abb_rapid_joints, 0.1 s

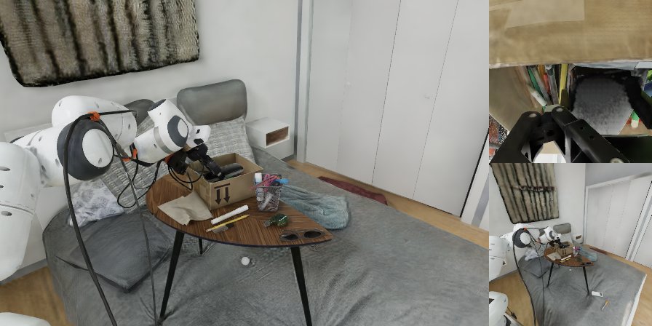R joints 24 49 -21 -71 -15 138 58, 845 77 85, 44 -35 -83, 58 81 -3, 66. Camera -86 -455 607, 83 38 -41, 41 -91 -1
MoveAbsJ [24.3,48.6,-20.8,-71.3,-15.4,137.6,58.2], vmax, fine, tool0;
g_MoveTo 65.8;

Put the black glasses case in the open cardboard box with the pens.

MoveAbsJ [22.8,50.3,-19.5,-69.9,-14.0,138.9,57.4], vmax, fine, tool0;
g_MoveTo 88.2;
